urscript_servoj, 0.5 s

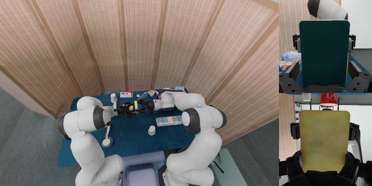R joints -22 21 29 -128 84 98 -12, 477 50 271, -10 99 0, -99 -10 0, 64. L joints 24 20 -17 -136 -86 94 109, 478 55 232, 11 -99 0, -99 -11 1, 85. Camera -81 59 1148, 63 -4 -78, -3 -100 3
servoj([-0.3836, 0.3717, 0.4990, -2.2408, 1.4664, 1.7106, -0.2042]) # right
rq_move(62) # right
servoj([0.4143, 0.3421, -0.2933, -2.3771, -1.5005, 1.6416, 1.9086]) # left
rq_move(0) # left

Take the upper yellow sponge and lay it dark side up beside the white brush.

servoj([-0.3816, 0.3728, 0.4976, -2.2392, 1.4665, 1.7108, -0.2011]) # right
rq_move(179) # right
servoj([0.4144, 0.3413, -0.2933, -2.3779, -1.5009, 1.6418, 1.9083]) # left
rq_move(161) # left
